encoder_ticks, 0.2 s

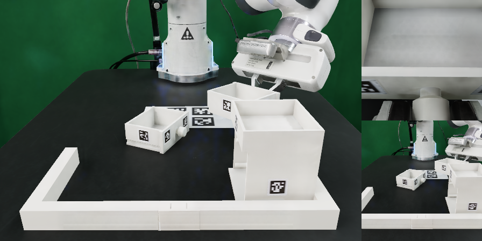R joints 33 18 0 -149 -86 134 28, 366 136 76, 47 -54 -70, -77 -64 -2, 18. Camera 1018 -33 296, -92 1 -39, 2 100 -2
2423,2253,2045,354,1070,3576,2370,18

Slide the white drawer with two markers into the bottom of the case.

2409,2211,2051,351,1251,3526,2310,0
